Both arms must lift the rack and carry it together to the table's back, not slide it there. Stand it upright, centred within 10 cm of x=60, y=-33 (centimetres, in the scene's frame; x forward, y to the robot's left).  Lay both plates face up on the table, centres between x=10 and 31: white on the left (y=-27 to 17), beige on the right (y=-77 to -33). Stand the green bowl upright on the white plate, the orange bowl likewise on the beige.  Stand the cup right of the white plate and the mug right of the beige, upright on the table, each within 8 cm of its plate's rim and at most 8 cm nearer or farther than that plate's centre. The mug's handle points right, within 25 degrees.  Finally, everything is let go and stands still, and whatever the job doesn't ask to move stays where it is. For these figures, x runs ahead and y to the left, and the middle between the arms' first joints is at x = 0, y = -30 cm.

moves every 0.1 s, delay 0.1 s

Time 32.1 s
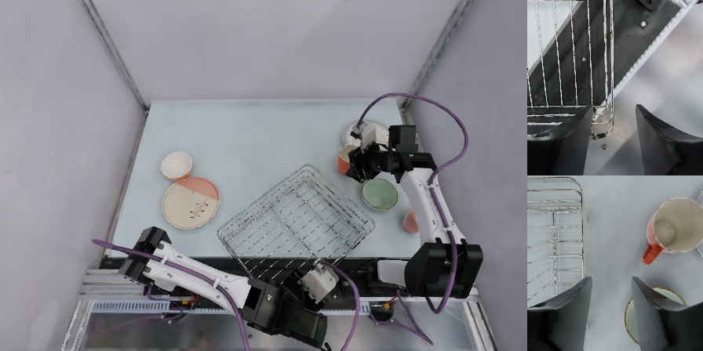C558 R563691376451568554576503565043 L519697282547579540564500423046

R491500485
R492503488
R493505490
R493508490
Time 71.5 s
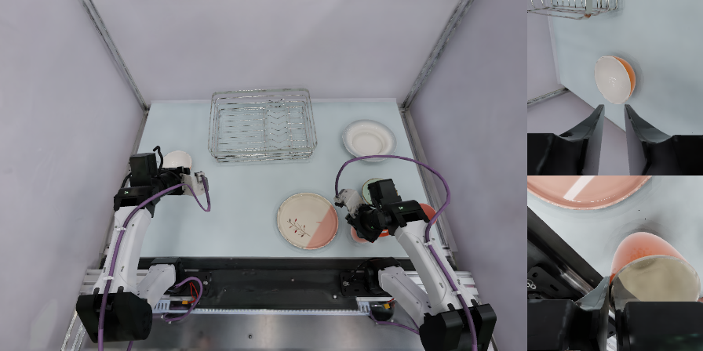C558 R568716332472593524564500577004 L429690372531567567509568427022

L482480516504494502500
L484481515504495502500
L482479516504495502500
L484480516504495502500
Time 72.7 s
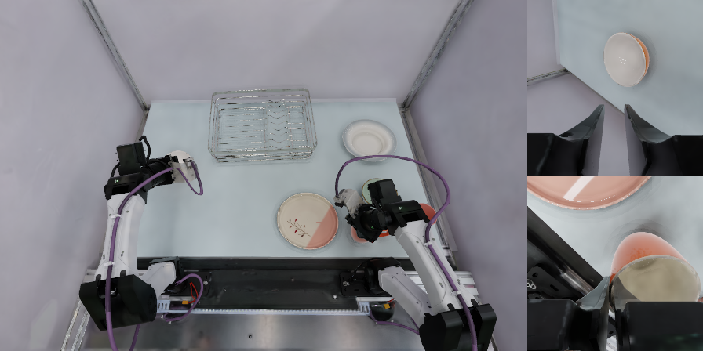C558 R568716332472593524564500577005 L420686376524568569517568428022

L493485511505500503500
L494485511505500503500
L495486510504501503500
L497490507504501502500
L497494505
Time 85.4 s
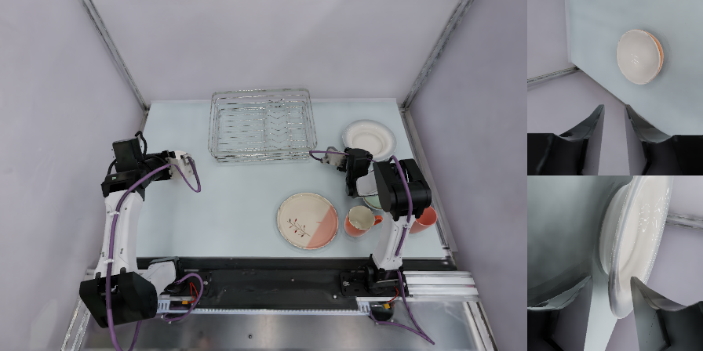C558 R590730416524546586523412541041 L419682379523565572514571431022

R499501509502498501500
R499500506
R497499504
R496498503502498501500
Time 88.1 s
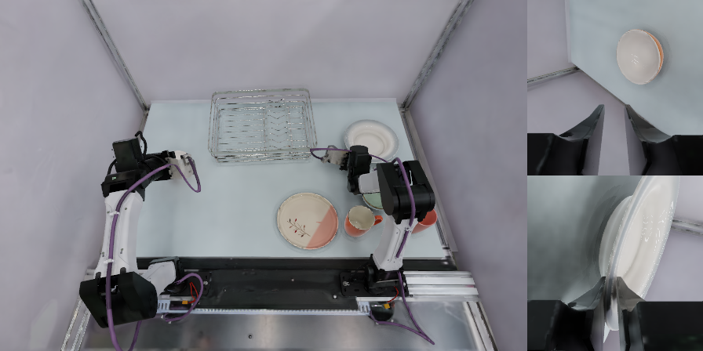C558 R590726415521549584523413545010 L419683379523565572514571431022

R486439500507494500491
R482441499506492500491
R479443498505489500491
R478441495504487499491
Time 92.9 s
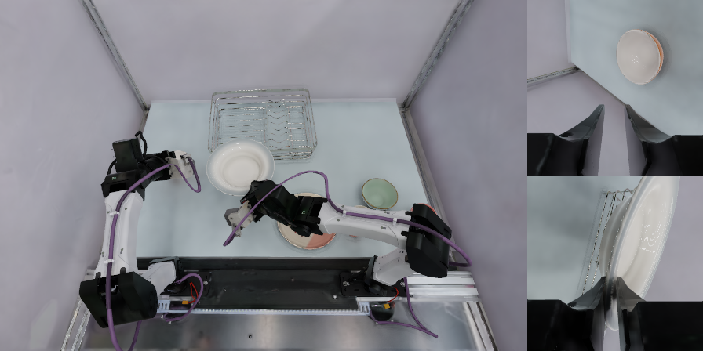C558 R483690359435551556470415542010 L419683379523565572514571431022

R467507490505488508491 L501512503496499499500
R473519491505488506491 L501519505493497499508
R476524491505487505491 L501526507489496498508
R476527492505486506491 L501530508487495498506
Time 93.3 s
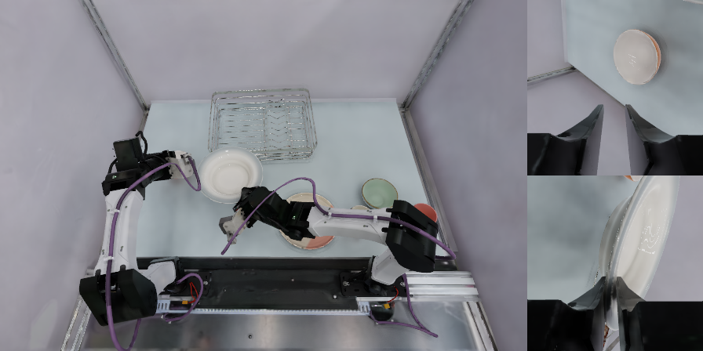C558 R478697358430550551468414540010 L418685379523567571516569429027

R476529493505486507491 L502532509486495498500
R476527494505486508491 L502530509486495498500
R476523494505486509491 L502527509487495498500
R477520496506488509491 L503528511486494498506
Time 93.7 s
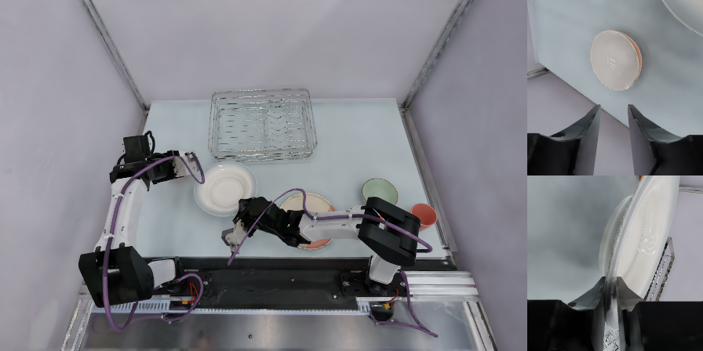C558 R474713355426552543462415537010 L419695381522576561522557421030

R478516498506490509491 L503525512486494498506
R481507500506492509491 L503517511489495499500
R485503500506494509491 L502516509490496499500
R488499501505495509491 L502514507491496499500
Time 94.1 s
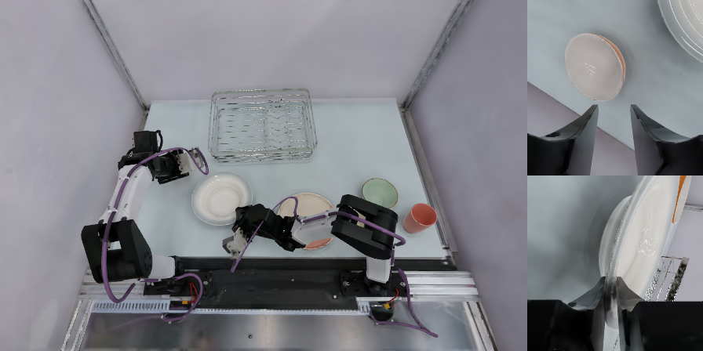C558 R471725354423552538460415535010 L419704384522583551527545415035

R490499501505496509491 L502513507491497499500
R492500501505497507491 L502513507492497499500
R494500501505497506491 L502510506493498500500
R494497501505497506491 L503508505494498500500
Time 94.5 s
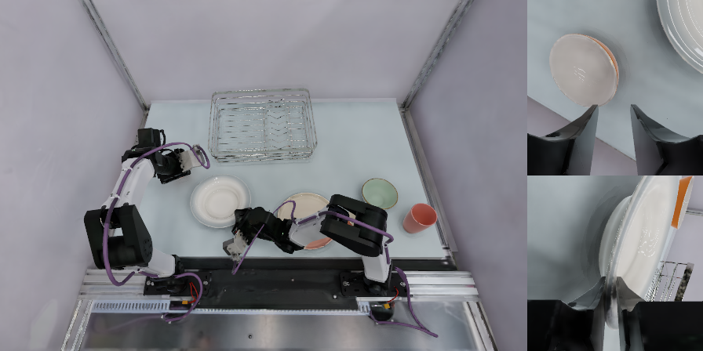C558 R470729354421549537462414534010 L419710385522587544532536412035

R494495501504497506491 L503506505495499500500
R494494501504497506491 L503506505496499500500
R495494501504497506491 L502507505496499501500
R496495500504498505491 L502506506497500501500
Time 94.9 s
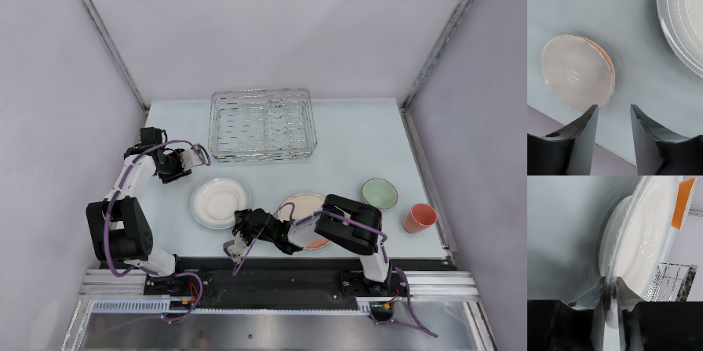C558 R469731354421548537462413533010 L419712386523588541533532411035

R497495500503498505491 L502503506
R497495500503498504491 L502500506
R498495500503498503491 L502498506
R498495499503498503491 L502497506
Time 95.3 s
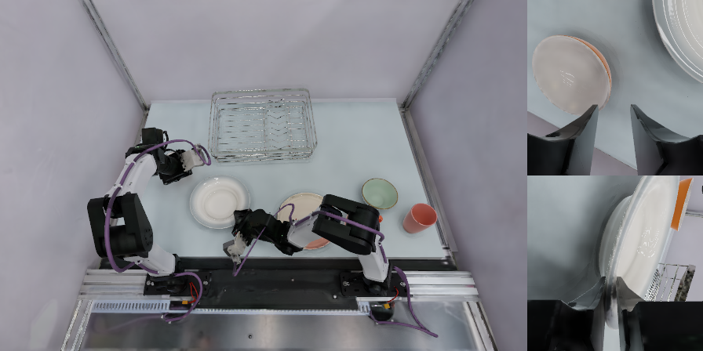C558 R469731354420547537464412532010 L419714386523589539534530411035

R498495499502498503534 L502497506
R498495499502498503534 L502497506
R498495499502498503530 L502498504
R501502498
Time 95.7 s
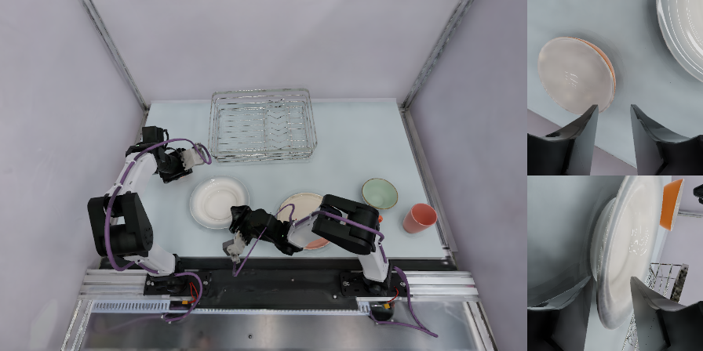C558 R467729355418543538467410530042 L419713387522589540533531411035

R503506498
R503507498499499497500
R503506499499500497500
R502506499
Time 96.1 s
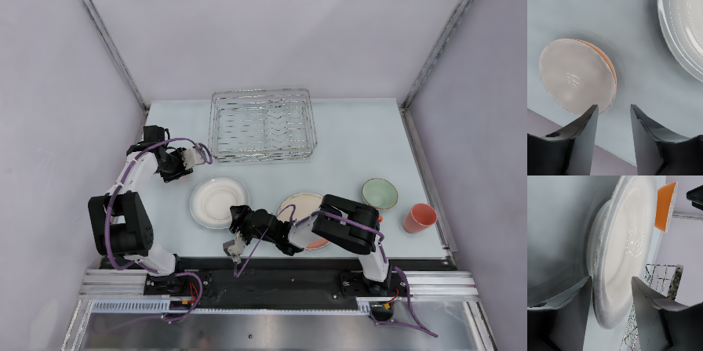C558 R467728354417541537468410528043 L419713387522589539533531411035

R502506499
R502506499
R502505499
R501504500
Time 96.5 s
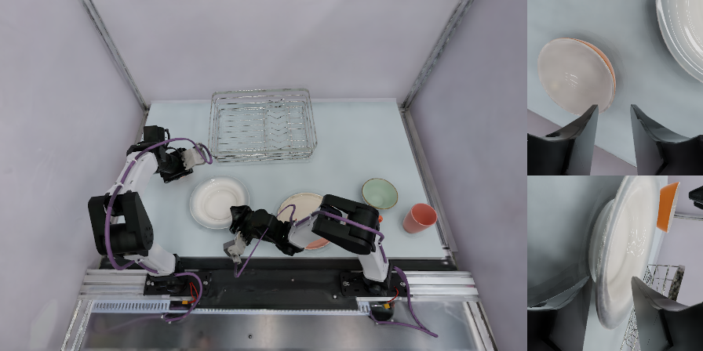C558 R468729354417543537466410529043 L419714387522590539533531411035

R501502500
hold
hold
hold
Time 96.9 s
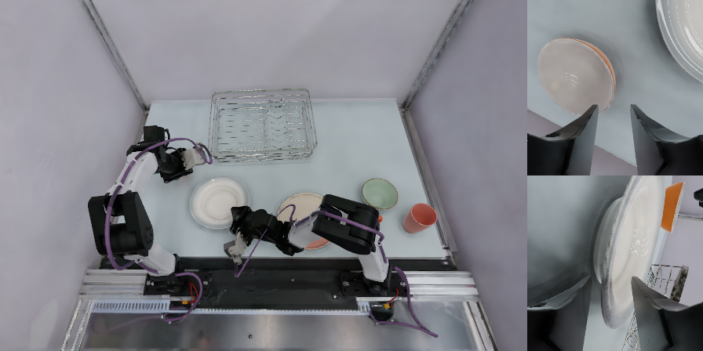C558 R468730354418544537465411529043 L419714387522590539533531411035

hold
R504496497 L500504502
R509493493 L500508504
R519487484 L500514506
R526476477 L500519509
R521474479 L499517508
R520468479500501504500 L499519507
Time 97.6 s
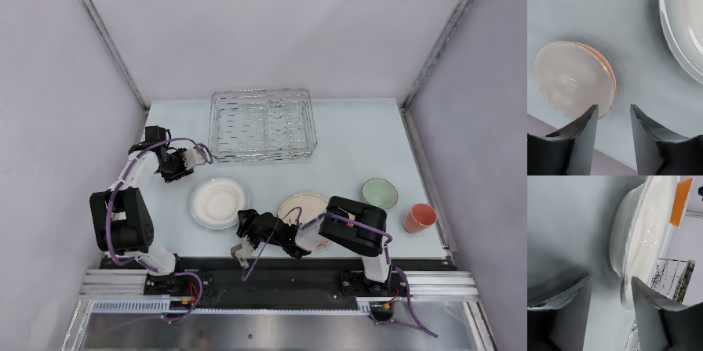C558 R476729349419547536462412529043 L419717389522590538533530410035

R522467481499503505500 L499522505
R534469484495507504495 L499524503
R539468489492511504500 L498524502
R531473495492511504500 L498519501
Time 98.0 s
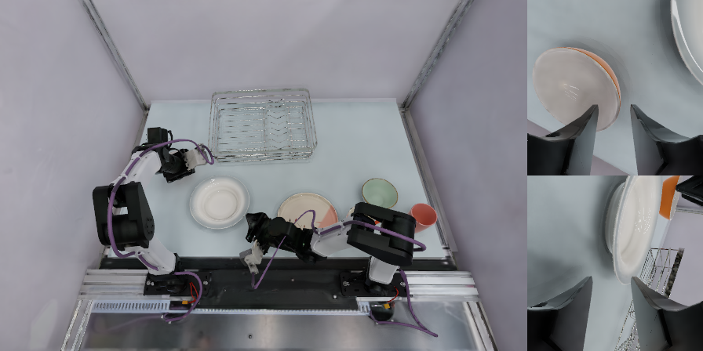C558 R483722345419545537465412531040 L419721391522590539533530411035

R534478497490514503500 L498516502
R539485497487516502500 L498516501
R538490497488515501500 L498516500
R541486498487516502495 L498517498
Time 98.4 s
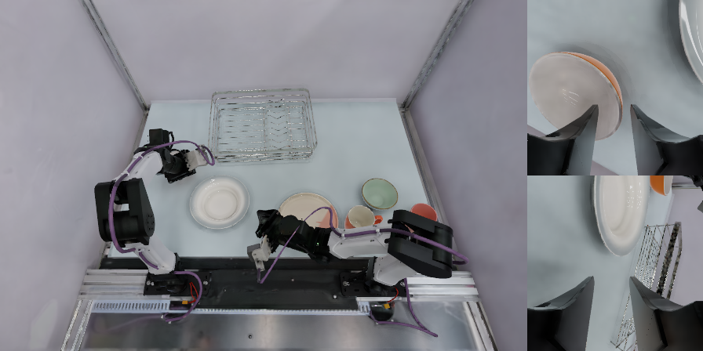C558 R492714344422545543473413542038 L419723392522589539533531411035

R543487499486518501495 L498515498
R540491499487516500500 L498514498
R543490500486517500500 L498512497
R546490502485519500500 L498511496
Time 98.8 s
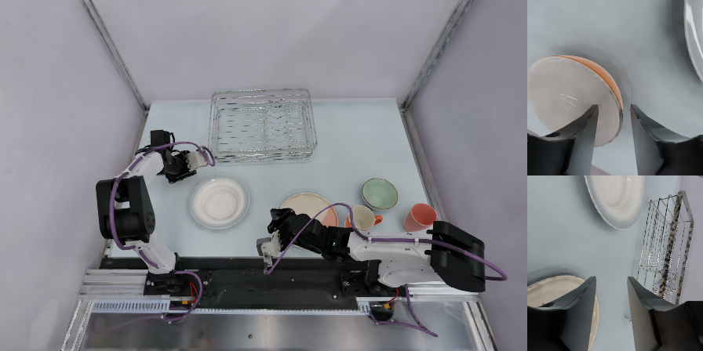C558 R502708343426548547481418554034 L419725393522589539533531411035

R541490503487517501500 L498510495
R541483502487518503500 L498509495
R541480502487518503500 L498509494
R536481502489517503500 L498508495
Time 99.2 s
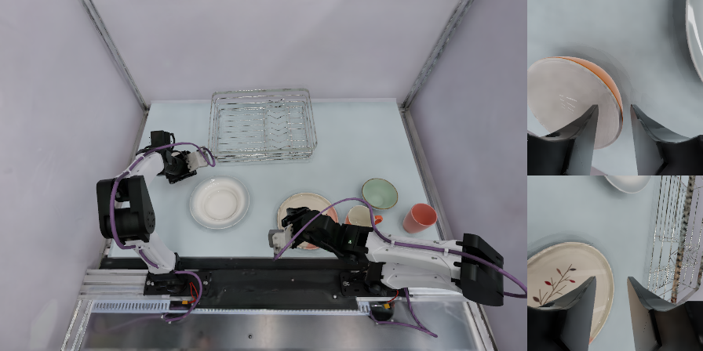C558 R514707343434555551490426566034 L419726393522589539533531411035

R539480501488518503500 L499504498
R543483499487518503500
R540485500488516503500
R542484499488516504500
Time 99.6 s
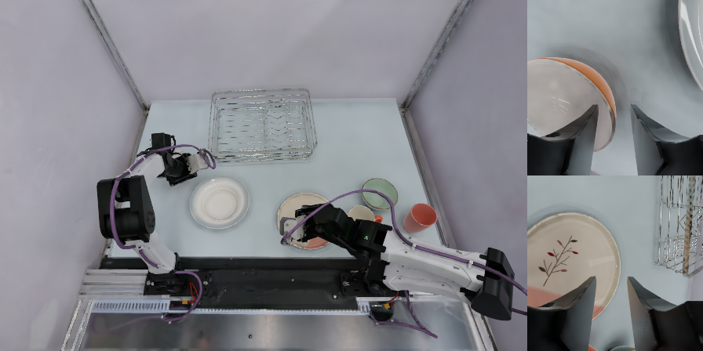C558 R526702344442559556503433574034 L419728392522590539533531411035

R541485496487516504500
R535488495488513503500
R537487494488513504500 L500500499499500499465
R539488493487514504500 L500501499499500499465
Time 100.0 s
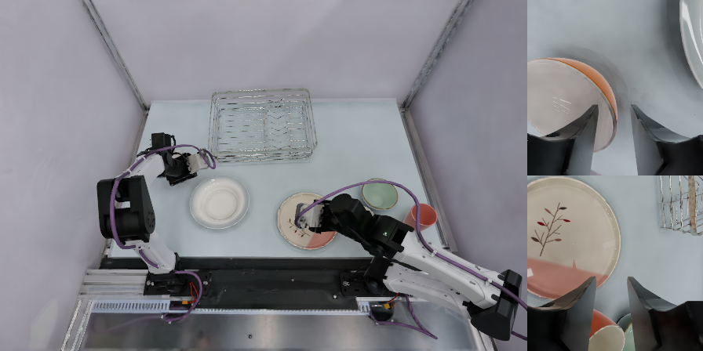C558 R539699346451565559518442579034 L419728392522589539532531411023

R534488493488512504500 L500500499499500499477
R535487492488512505500
R535488491487511505500
R532490492488510505500
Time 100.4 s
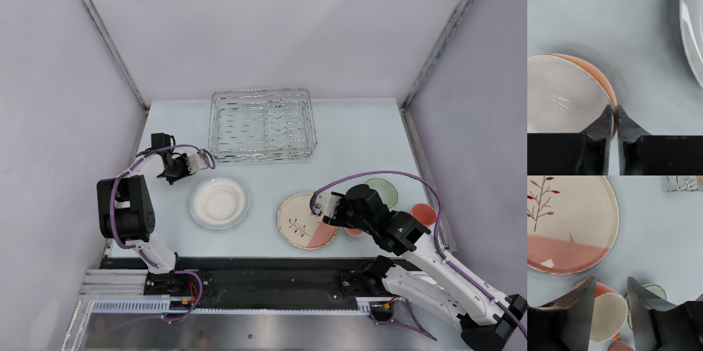C558 R552697346461571559534452581034 L419728392522589539532531411005

R532489491489509504500
R531490490488507504500
R522491490491504504500
R525491491491505504500
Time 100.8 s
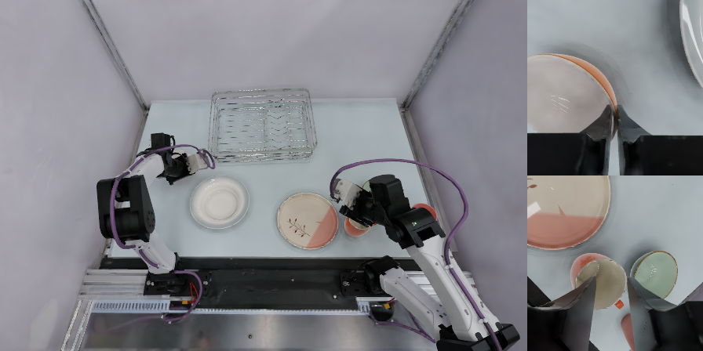C558 R564694346468575558549461578034 L419728392522589539532531411005

R525494491490504504500
R520493493492503504500
R524493494491504504500
R523494493491503505500
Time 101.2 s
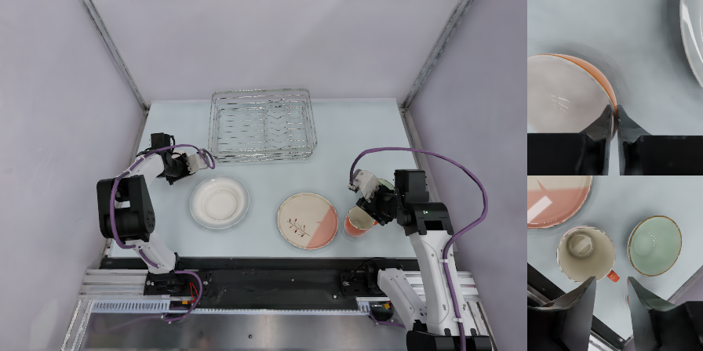C558 R575694345474580554560469574034 L419728392522589539532531411005

R521493494492504505500
R526494495492506505500
R525495494491505505500
R524495495492505505500
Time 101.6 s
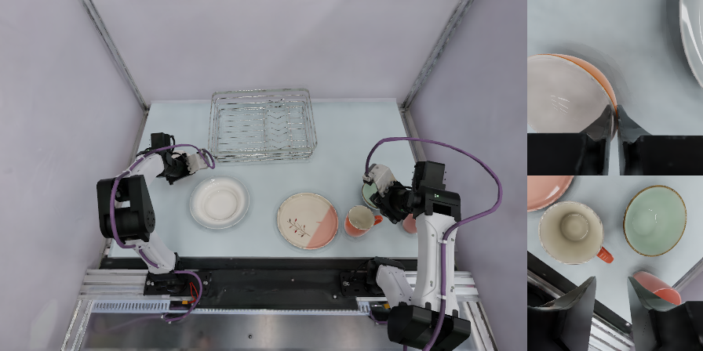C558 R585694345478585548569479569034 L419728392522590538532530410005

R528496496492507504500
R528499496491507505500
R524497496493507505500
R526496497494508504500
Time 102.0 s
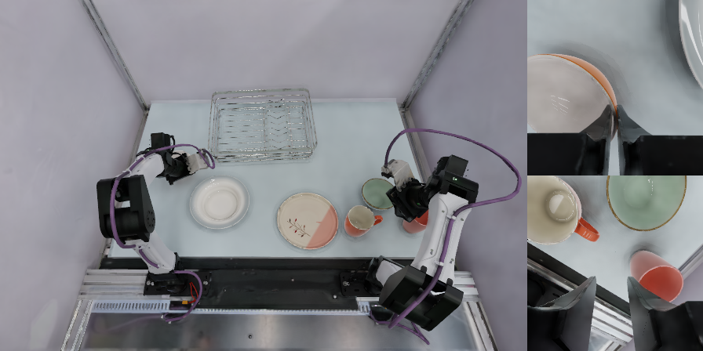C558 R597696344480590540578490562034 L419728392522590538532530410005

R523497497494506503500
R523498497494507503500
R515497497496504502500
R512498496497502501500
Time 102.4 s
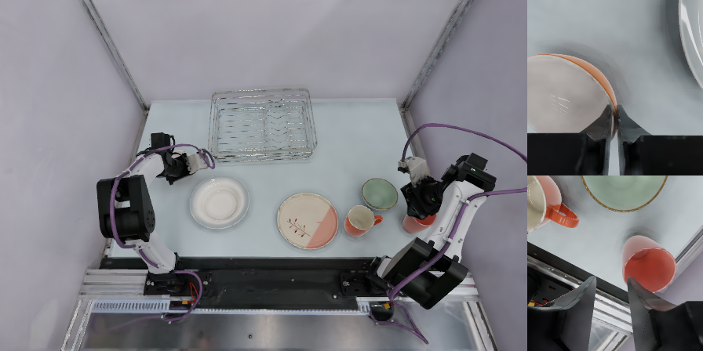C558 R606697345481591536584496554034 L419728392522590538532530410005

R510498496497501500500
R511499496497501500500
R511499497497501500500
R509498497498501500500
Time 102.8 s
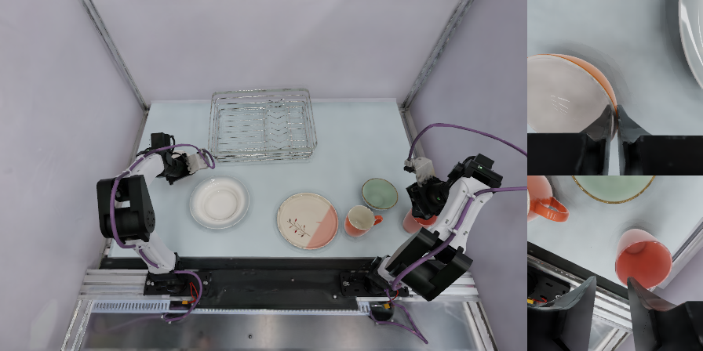C558 R609699344481592533586499551034 L419728392522590538532530410005

R507496498
R504497498
R503499499
R502502499
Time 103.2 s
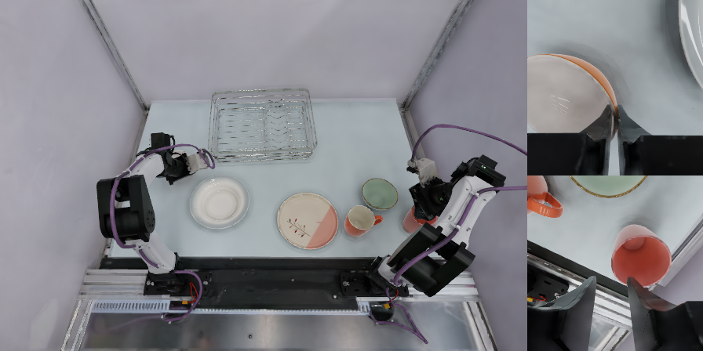C558 R611700344481593532586500550034 L419728392522590538532530410005

R502503499500500500500
R501503499
R499503497
R498503497
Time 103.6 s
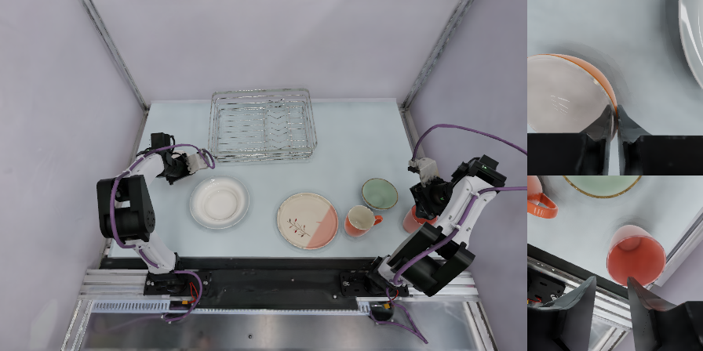C558 R612700344482593533587498550034 L419728392522590538532530410005

R498502496
R497502496
R497502496
R497502497
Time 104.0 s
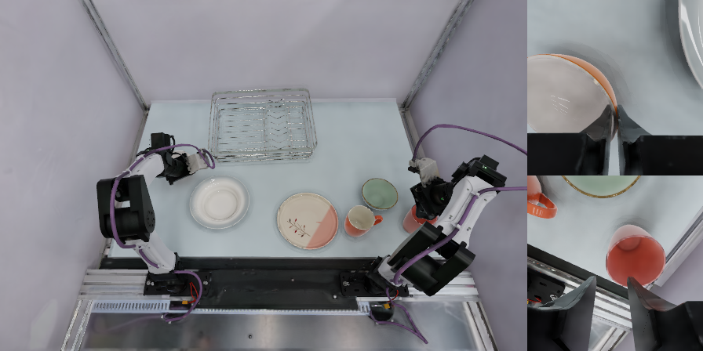C558 R612700344482593533587499550034 L419728392522590538532530410005

R498501497
R498500498
R498500498
R498500498
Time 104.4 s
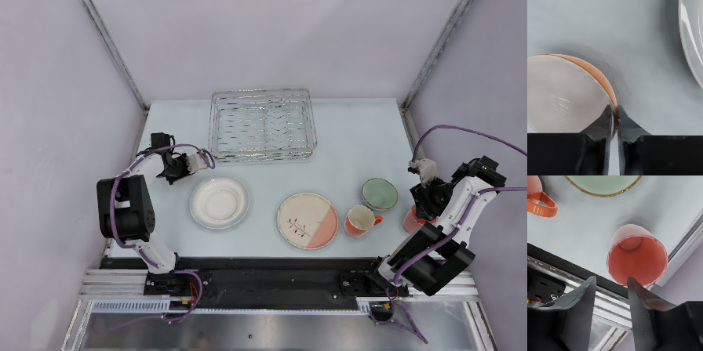C558 R612700344482593533587499550034 L419728392522590538532530410005

hold
hold
hold
hold
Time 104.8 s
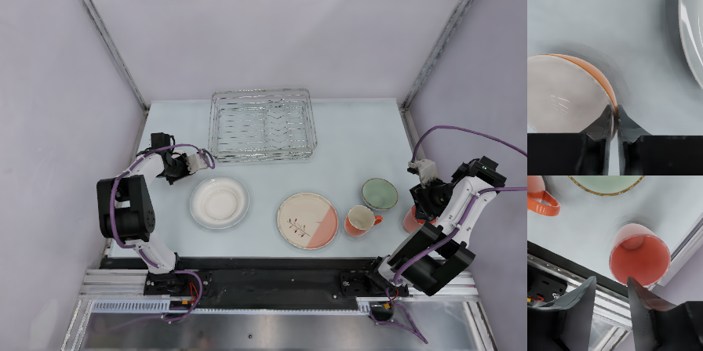C558 R612700343481593532586500550034 L419728392522590538532530410005

hold
R499504500 L500494500
R498509500 L500488501
R498515500 L502478498
R500517502 L503468497
R502515505503500496500 L507458491505499501496
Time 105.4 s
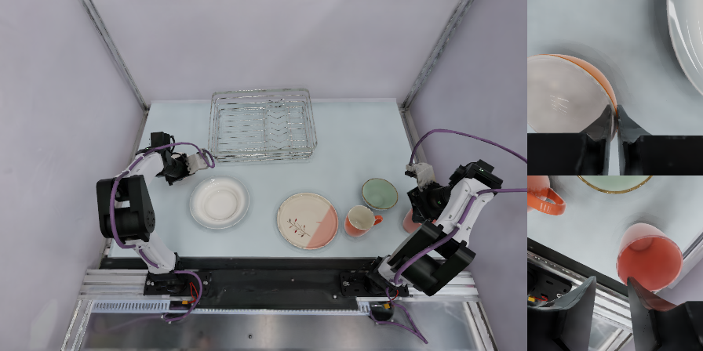C558 R610704342479593529586504550034 L419727389523591534533526409005

R504512507504500496500 L510449487507499501496
R506506508505500495500 L510452489508499501496
R507505508505500495500 L514455486507500502496
R505506508504500495500 L516461483505499502496
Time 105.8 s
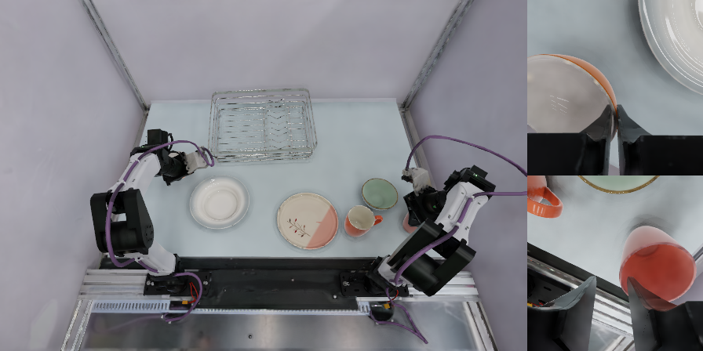C558 R610709341478593529586505550034 L422717384524591535533526409005

R504505507504500496500 L515466485505499502496
R504503506504500496500 L520467484506499502496
R505501506504500496500 L524471484506498502496
R504501506504500496500 L526475483506498502496
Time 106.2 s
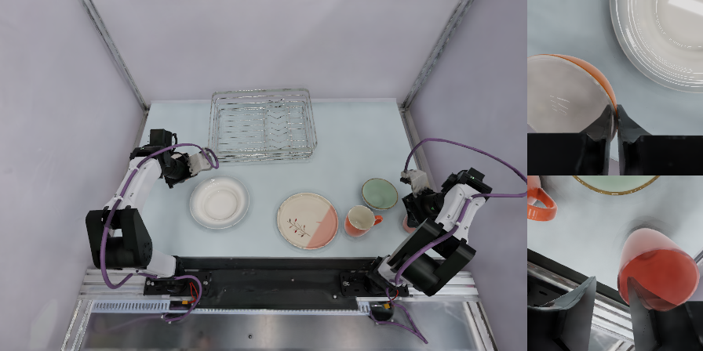C558 R610712342479593529586504550034 L428709377525591534532525409005

R504501506503500496500 L530481482505497502496
R504501506503500496500 L531487481504496502496
R504500506503500496500 L533492479503495502496
R504500505503500497500 L523496486503495502496
